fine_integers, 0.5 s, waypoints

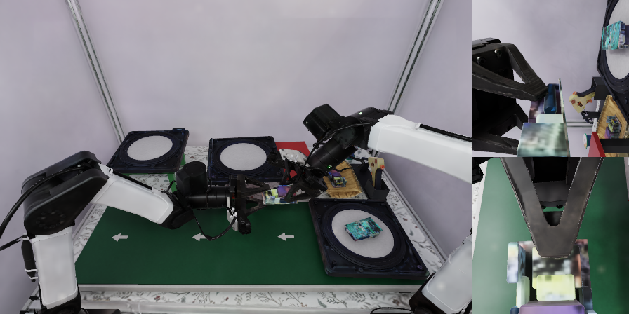R 240 -114 224, -4 64 -77, 100 4 -1, 49. L 237 -56 208, 5 -100 -2, -1 2 -100, 52. Camera -200 -4 667, 80 3 -60, 2 -100 -2
24046,-11365,22442,-17767,-18471,-6276,4899,23663,-5558,20839,-742,22227,-21791,5208

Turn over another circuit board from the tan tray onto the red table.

24067,-11450,22401,-17776,-18510,-6273,4212,23666,-5558,20834,-758,22161,-21864,2684
